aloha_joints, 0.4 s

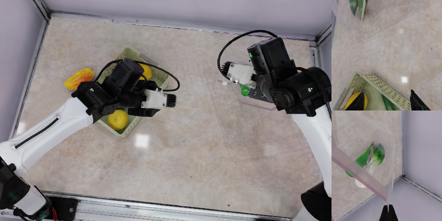R joints 34 113 133 -82 26 -53, 409 -217 298, 59 -13 -80, 79 -13 60, 1. L joints -38 104 90 -37 16 52, 350 65 183, 29 -59 -76, -94 -2 -34, 56. Camera 71 20 920, 32 2 -95, 10 -100 1
[-0.667, 1.818, 1.565, -0.650, 0.288, 0.906, 0.59, 0.586, 1.974, 2.329, -1.431, 0.456, -0.925, 0.01]

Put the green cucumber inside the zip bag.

[-0.603, 2.035, 1.898, -1.089, 0.176, 0.737, 0.50, 0.586, 1.976, 2.335, -1.437, 0.446, -0.922, 0.00]
